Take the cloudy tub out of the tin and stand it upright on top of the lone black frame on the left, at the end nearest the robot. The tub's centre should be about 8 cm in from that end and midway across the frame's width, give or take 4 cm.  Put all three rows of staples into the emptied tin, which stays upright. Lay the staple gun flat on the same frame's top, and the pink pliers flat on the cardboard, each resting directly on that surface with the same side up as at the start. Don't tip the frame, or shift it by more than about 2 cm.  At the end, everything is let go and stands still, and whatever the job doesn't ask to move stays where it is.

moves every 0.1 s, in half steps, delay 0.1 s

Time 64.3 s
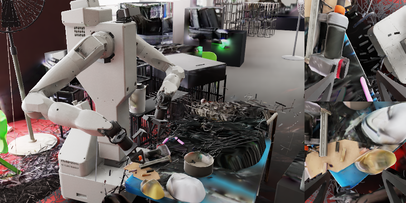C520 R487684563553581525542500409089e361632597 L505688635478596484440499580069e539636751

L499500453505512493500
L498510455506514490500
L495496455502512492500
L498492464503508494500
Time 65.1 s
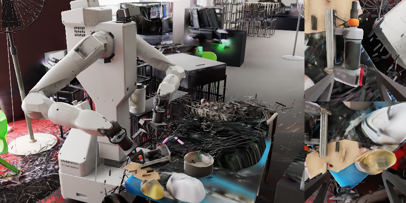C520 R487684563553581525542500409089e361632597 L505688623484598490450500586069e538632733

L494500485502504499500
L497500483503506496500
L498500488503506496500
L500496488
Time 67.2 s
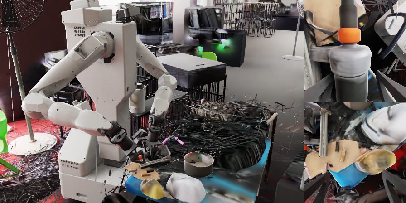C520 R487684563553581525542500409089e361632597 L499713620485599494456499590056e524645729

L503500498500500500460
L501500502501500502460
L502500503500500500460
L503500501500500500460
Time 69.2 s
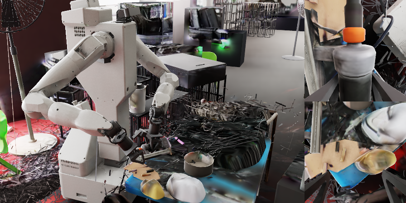C520 R487684563553581525542500409089e361632597 L500702620485599494456499590047e528641729

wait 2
L501474502
L500448504
L508424523
L519420538497496499490
L527448561500494500490
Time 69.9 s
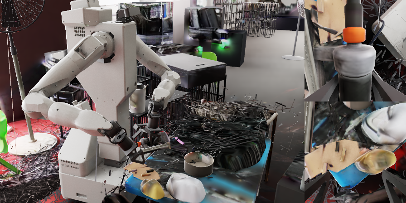C520 R487684563553581525542500409089e361632597 L499688622484598492456500590047e531639732

L532480578503492501490
L529496585503492501490
L519502558503494501490
L517502555501494502490e518492554
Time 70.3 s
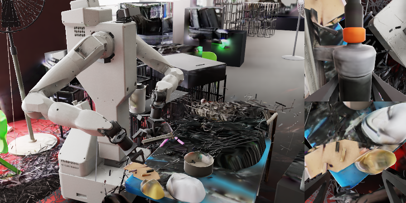C520 R487684563553581525542500409089e361632597 L503685636484598492451499587046e538636745

L517500559498494501490e519492563
L521500582501494502490
L524508564504494500490
L525508562503492501490
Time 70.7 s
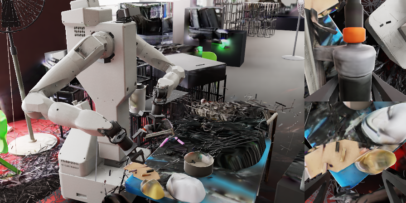C520 R487684563553581525542500409089e361632597 L505685647483598492449498586046e540636755

L519502563500494500490
L517500580499492503490
L517506564504494503490
L522510564503492501490
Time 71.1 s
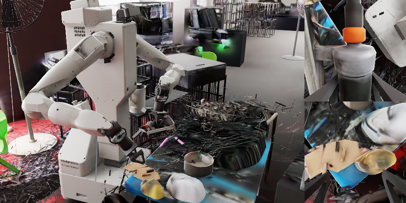C520 R487684563553581525542500409089e361632597 L508684659483598490445499584046e540635769

L520504565500492500490
L517500580499492503490
L518508565504494503490
L520510565503494501490
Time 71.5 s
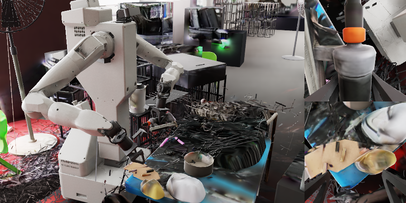C520 R487684563553581525542500409089e361632597 L511684669482598489442498581046e539634781

L518504565500494500490
L518500582501494502490
L516508566503494501490
L517508564503494501490e474498569
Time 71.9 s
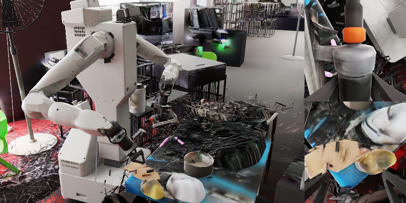C520 R487684563553581525542500409089e361632597 L514684681483598489439498579046e537633794

L515502565498494501490e468498575
L513502582499494503490
L510512572505494504490
L513512568504494503490
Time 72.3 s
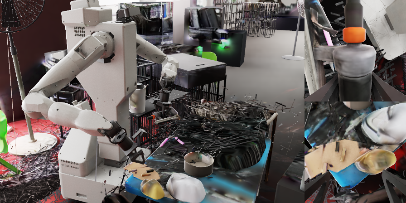C520 R487684563553581525542500409089e361632597 L517683693482598487435499576046e532630808

L516502566500494500490
L517498580500494500490
L514508570504494503490e465484565
L515510567504494503490e462486563
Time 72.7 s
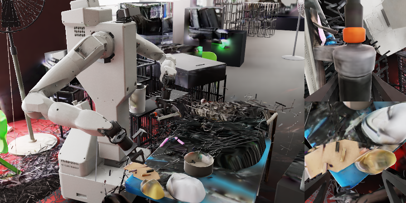C520 R487684563553581525542500409089e361632597 L520682704483597485432499574046e527626820

L510506568501494502490
L508506585502494503490
L509508570504494503490
L515508567503494501490
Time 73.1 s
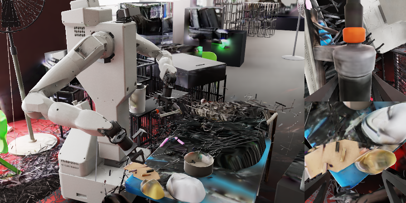C520 R487684563553581525542500409089e361632597 L522683715482597485430498571046e521621830

L513502568500494500490
L513500585501494502490
L509508575505494502490
L510508572504494503490
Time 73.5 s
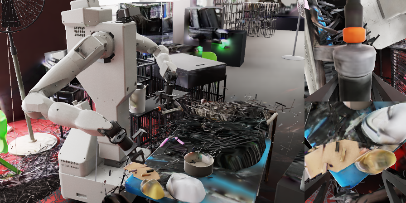C520 R487684563553581525542500409089e361632597 L525682727483597483427499569046e515612842

L509502570501494502490
L511500585501494502490
L509506575505494502490
L508506571504494500490
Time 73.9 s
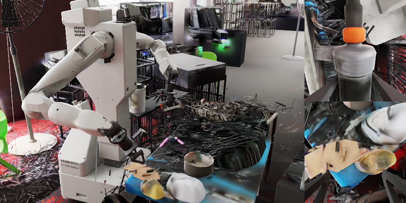C520 R487684563553581525542500409089e361632597 L527682738483597482425499566046e509603849

L506502572501494502490
L505500587501494502490
L509504578505494502490
L507506574504494500490
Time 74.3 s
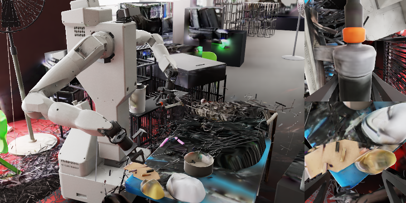C520 R487684563553581525542500409089e361632597 L528682750484597481423500564046e503592856

L501504572501494502490
L499502590504494503490
L501504580508494502490
L502506574505494502490
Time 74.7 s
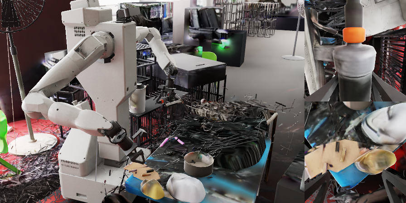C520 R487684563553581525542500409089e361632597 L528682762484597481421499561046e498581861

L498504574501494502490
L492504593504492503490
L496504584508492502490
L500504578504494500490
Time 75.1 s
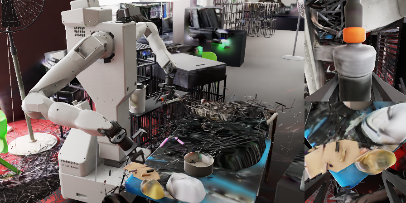C520 R487684563553581525542500409089e361632597 L528682774485597480419500558046e492570863

L495502574502496499490
L486502590504494503490e472418504
L491504583508494502490e482434501
L491504583504494500490e479432500
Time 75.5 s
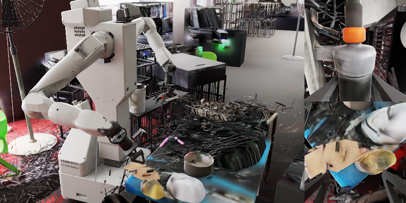C520 R487684563553581525542500409089e361632597 L528682783486597479418501557046e488561864

L479506590504494503490
L474504601506494503490
L486502578508494502490
L488500573506496499490
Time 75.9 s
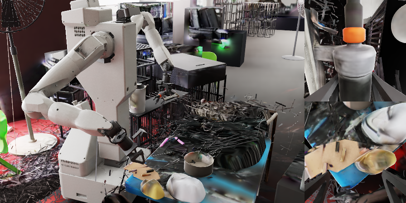C520 R487684563553581525542500409089e361632597 L524683796487597479416500555046e483551864

L483502576
L468502595507496501490
L476502584511496503490
L480500575509496500490
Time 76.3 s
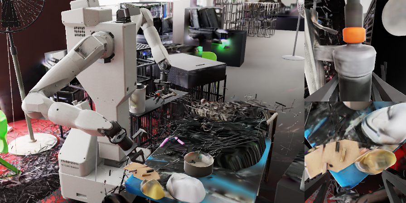C520 R487684563553581525542500409089e361632597 L519684806486597480416499554046e481545863

L476500577505496497490
L458502590505496502490e488442486
L467500580509498504490e495454487
L470500578509498500490
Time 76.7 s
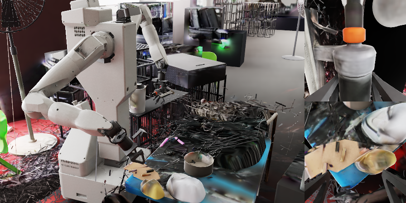C520 R487684563553581525542500409089e361632597 L515685816487597481415499553046e479538862

L472500582508496498490
L463498594507496501490
L468498579508498502490
L470502574507498501490
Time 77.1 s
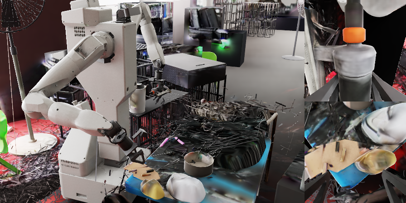C520 R487684563553581525542500409089e361632597 L509686827489598482415500552046e477534861

L471506580508496498490
L456508593509496500490
L464502575508498502490
L465522552508498502490e514500497
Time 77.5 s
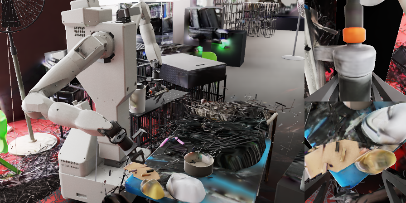C520 R487684563553581525542500409089e361632597 L504689836490598484414500552046e477534861

L467544532506498499490e524524503
L460560522
L455560514503498505490
L465550515506498506490
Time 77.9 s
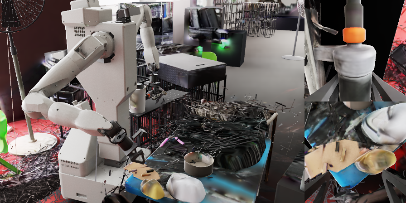C520 R487684563553581525542500409089e361632597 L499699836492598484414501551046e481540862

L483538519505498502490
L490530519
L487524526
L483512528506500503490
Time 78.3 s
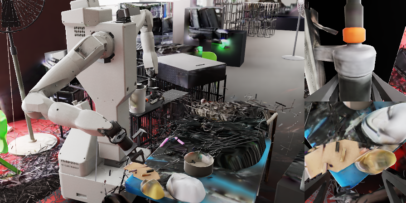C520 R487684563553581525542500409089e361632597 L499706834492598484414502551046e483547864

L486508528506500503490
L487508530506500503490
L489512529
L489512529
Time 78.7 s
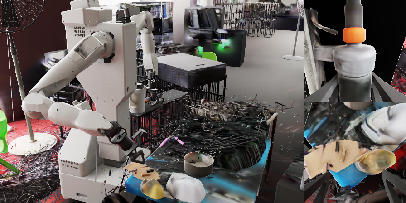C520 R487684563553581525542500409089e361632597 L498709835492598484414501551046e483550864

L488510532
L485510531
L485508527
L485504527
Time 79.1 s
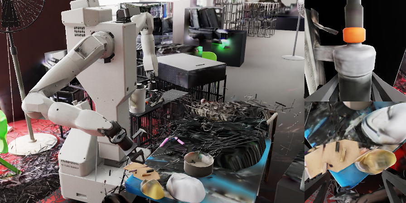C520 R487684563553581525542500409089e361632597 L498710834492598485414501551046e484551864

L487502526
L487502526
L485502527
L485502527
L485502527
L485502527
R505514518498502505460 L485502527504500503520
R510526535496502509460 L487502526504500503520
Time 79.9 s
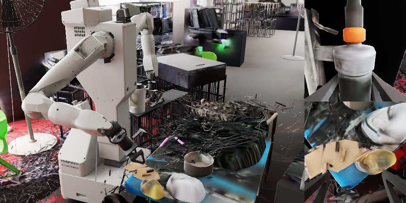C520 R487684562553582523541500409075e362633597 L498710834492598485414501551047e484552864

R517534552495502512460 L488502527504498503519
R520538560495502512473 L485500527
R519528542494502510488 L489500522
R520526544494502510500 L493482520
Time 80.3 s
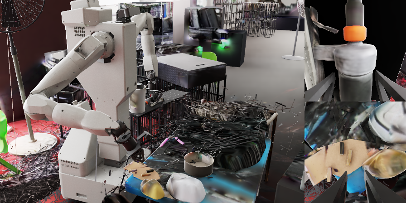C520 R491693575545587520539501408026e364635598 L499711835492598484414502551065e483550864

R520534548493504513500 L496466521
R519524538495502507500 L497464520
R516518532497500506500 L502450515
R513520527495502507500 L502436508
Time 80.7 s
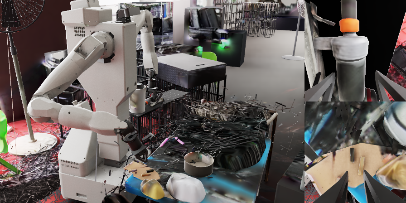C520 R493698583539590517538501407026e367638598 L498705840492599487414500551065e482544863

R511510517 L503420505
R506502506 L507422508e493420474
L505448504e500446479
R501498497 L495458503
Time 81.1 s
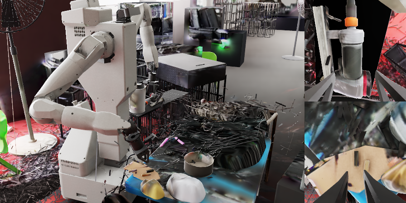C520 R495700585538591516537501407026e368639598 L501691841493599487414501551065e480532860

L487462501
Re500490491 L495460496
Re499490489 L499464503
L499474498
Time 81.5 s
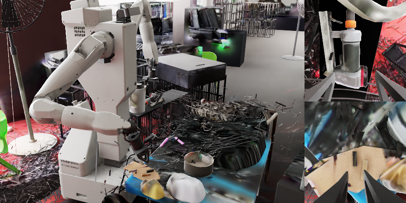C520 R495700584538591515537500407026e368639598 L499685842492599487414499551065e479526857

L500478496
L499482494
L500482496
L498482497
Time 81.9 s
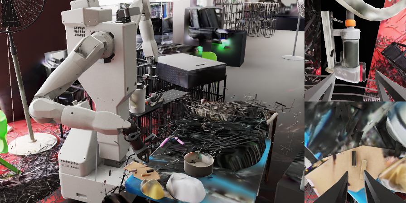C520 R495700584538591515537500407026e368638597 L499682842492599487414499551065e478522856

L500482496
L502484495
L502490495
L499494494
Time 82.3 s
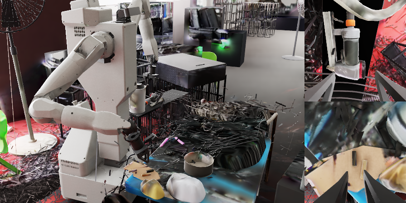C520 R495700584538591515537500407026e368638597 L499679842492599487414499551065e477520855

L497498495
L499498494
L499498494
L497498495
L498498497
hold
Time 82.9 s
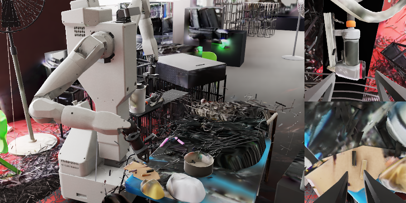C520 R495700584538591515537500407026e369638597 L499679841491599487414499551065e477520855

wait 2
R504516503
R510530506
R517540511
R521538504
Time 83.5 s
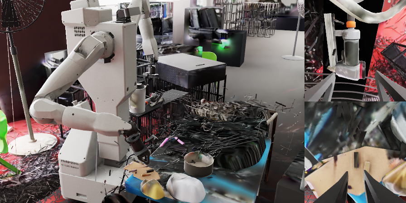C520 R496706586537591515537500407026e370640598 L499679841491599487414499551065e477520854

R521538504
R519540505
R519536505
R517530506
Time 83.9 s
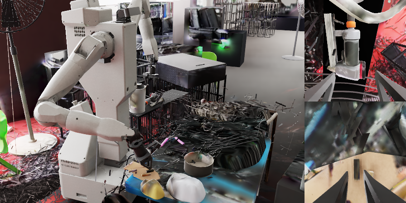C520 R499713587537591516537501407026e373643599 L499679841491599487414499551065e477520854

R515518503
R512510500
R506504499499500498483
R503502498499500498483
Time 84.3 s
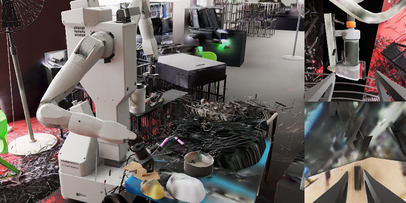C520 R501715588538591515537500407016e375646600 L499679841491599487414499551065e477520854

R503500501500500500493
hold
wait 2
R500480500
R500458500
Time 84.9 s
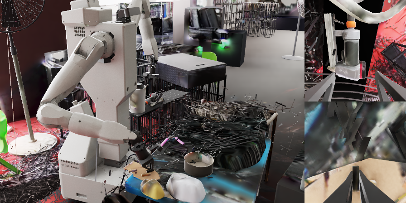C520 R501715588537591515537501407011e375645600 L499679841491599487414499551065e477520854

R499450503
R502448499
R500470500e494480481
R497490504e495486487
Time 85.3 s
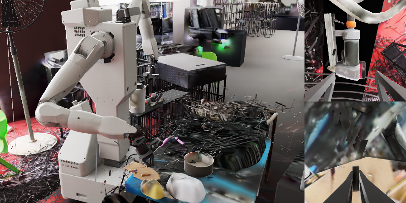C520 R501705588539591515537500407011e374643598 L499679841491599487414499551065e477520854

R496498497
hold
hold
hold
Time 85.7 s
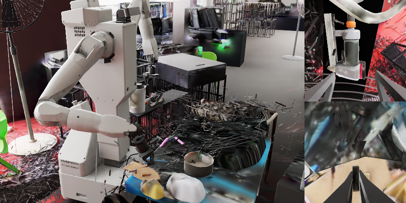C520 R501705587538591515537500407011e374642596 L499679841491599487414499551065e477520854

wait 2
R504474500
R507448501
R534426508498490501500
R563416506495484503500
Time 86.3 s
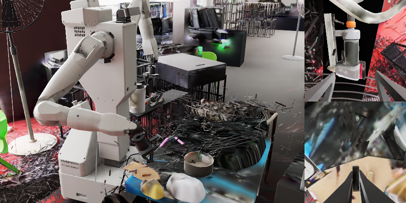C520 R503698590535592517539502408011e378639592 L499679841491599487414499551065e477520854

R586430498492484502500
R591452500492484502500e596480438
R591470504494482506500e604484445
R571480500494486506500e584486458
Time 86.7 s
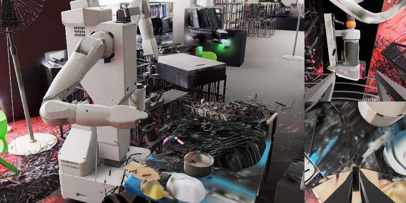C520 R514692593531593519548502412011e389637584 L499679841491599487414499551065e477520854

R584478499493484504500e597488460
R599474498491482505500e611490461
R609474499491480505500e624494468
R595476498493484504500e607494475
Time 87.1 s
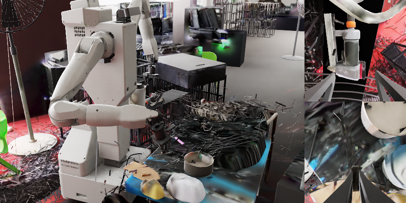C520 R523691594528594519553501415011e399636581 L499679841491599487414499551065e477520854

R604476502491482505500e618494478
R613476506491480505500e630496483
R624476509491478505500e643496489
R608476509493480504500e622496494
